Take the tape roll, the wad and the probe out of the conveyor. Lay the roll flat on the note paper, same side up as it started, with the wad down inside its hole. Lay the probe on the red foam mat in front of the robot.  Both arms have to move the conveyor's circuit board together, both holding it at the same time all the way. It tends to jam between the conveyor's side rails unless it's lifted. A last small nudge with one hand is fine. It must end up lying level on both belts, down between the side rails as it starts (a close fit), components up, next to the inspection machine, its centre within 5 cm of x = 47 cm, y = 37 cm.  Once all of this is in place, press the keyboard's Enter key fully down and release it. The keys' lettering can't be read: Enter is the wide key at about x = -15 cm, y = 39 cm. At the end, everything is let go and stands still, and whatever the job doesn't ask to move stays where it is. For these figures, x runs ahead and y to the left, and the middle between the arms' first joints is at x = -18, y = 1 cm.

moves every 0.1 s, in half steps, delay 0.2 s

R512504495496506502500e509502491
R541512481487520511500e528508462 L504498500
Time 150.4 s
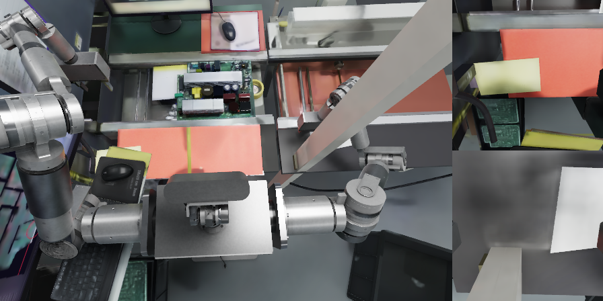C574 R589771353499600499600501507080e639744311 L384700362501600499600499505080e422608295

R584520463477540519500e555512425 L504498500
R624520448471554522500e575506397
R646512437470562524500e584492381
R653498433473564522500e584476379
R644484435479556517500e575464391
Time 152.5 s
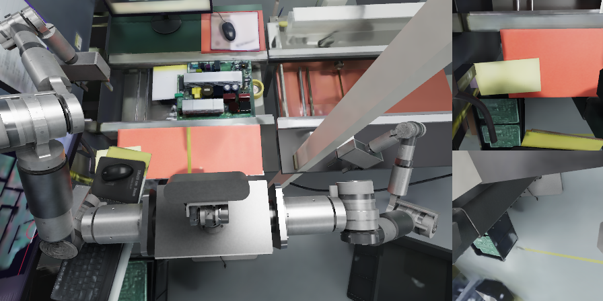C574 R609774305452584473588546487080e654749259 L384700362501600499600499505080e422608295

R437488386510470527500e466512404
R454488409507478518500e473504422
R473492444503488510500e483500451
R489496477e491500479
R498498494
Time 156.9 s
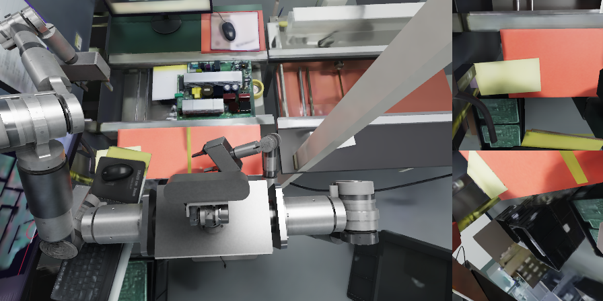C574 R467763314423563489559563449080e542765265 L384700362501600499600499505080e422608295

R524518592522512441500e493464636
R538504601524518443500e494454626
R543490605525524449500e495448614
R546478603527526456500e496448598
R546472591526526464500e497450582
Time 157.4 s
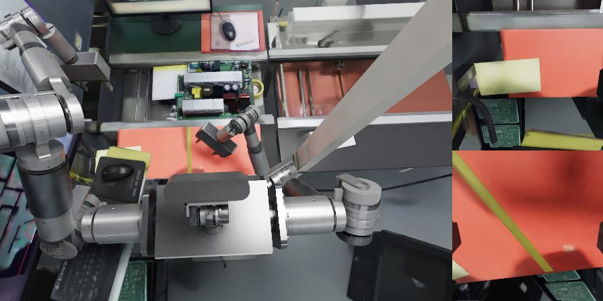C574 R476767340469594512577532445080e541756298 L384700362501600499600499505080e422608295

R539468575524522471500e500456564
R533472556517516479500e499464548
R518480535511510489500e498478528
R507490514504504496500e499490510
hold
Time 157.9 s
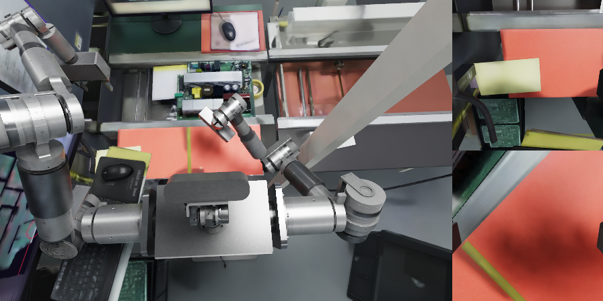C574 R484761354491595530573526437080e540748312 L384700362501600499600499505080e422608295

hold
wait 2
R503502508500504498500e498498502
R512506527498514496500e497488512
R525512552495526492500e497478522
R541516573493538486500e496466532
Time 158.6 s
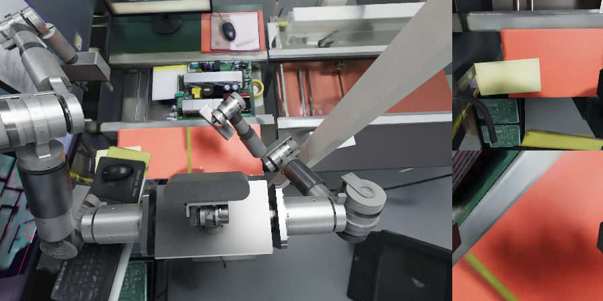C574 R486762357494595529571525434080e540745314 L384700362501600499600499505080e422608295

R555516582491544481500e493456540
R565514584493548480500e493450542
R573510581493550478500e495446544
R578506571494548476500e493442542
R578502559496546476500e494442538
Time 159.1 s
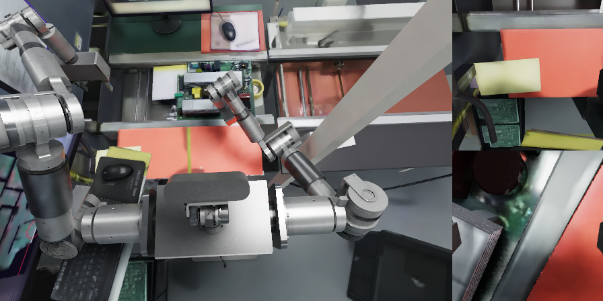C574 R501767377521596520540510409080e539736323 L384700362501600499600499505080e422608295

R571500545498540476500e496446532
R560496532497532480500e496452526
R547494521497522484500e497462520
R527494512499512490500e497478512
R510496505500506496500e500490504
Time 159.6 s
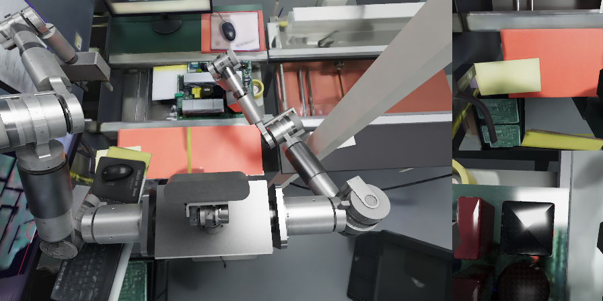C574 R519767388544589506508502400080e538724330 L384700362501600499600499505080e422608295

hold
hold
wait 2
L504504504500504500500e500502502
L515520515500514500500e501506510
L530540528500528500500e505514518
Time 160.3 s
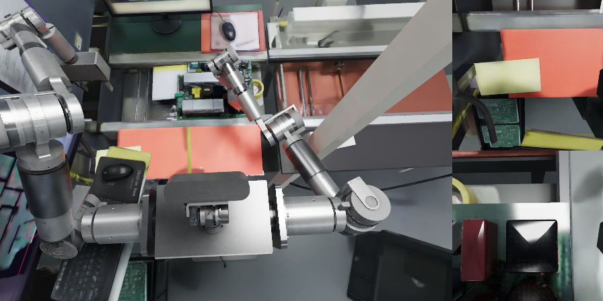C574 R520766389546589505506502400080e538722331 L385701363501600499600499502080e422610297

L548560539500540500500e506522528
L565578546502550498500e508528535
L583592549502560496500e509534541
L599604548502566494500e511540545
L615614545503568490500e511546549
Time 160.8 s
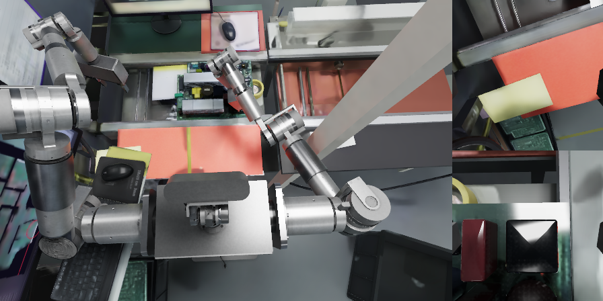C574 R520766389546589505506502400080e538722331 L398716374502600500593498464080e423614303

L630616538505570488500e511548549
L638614529507568486500e511550545
L641606517507564484500e509550543
L644602509509562483500e509550541
L638590501509556483500e508548537
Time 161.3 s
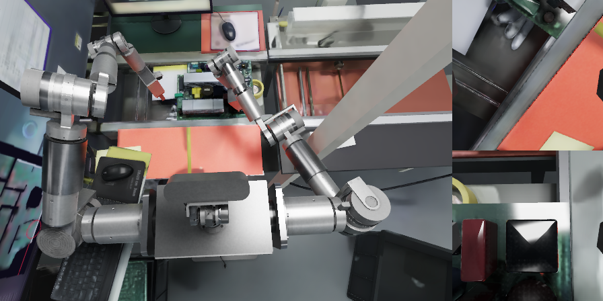C574 R520766389546589505506502400080e538722331 L431745384513599503552495415080e426626314

L627576494509546485500e508546531
L613562493509538485500e506540526
L593548492509532487500e505534520
L567534490507522490500e503524514
L541518493502512494500e501514508
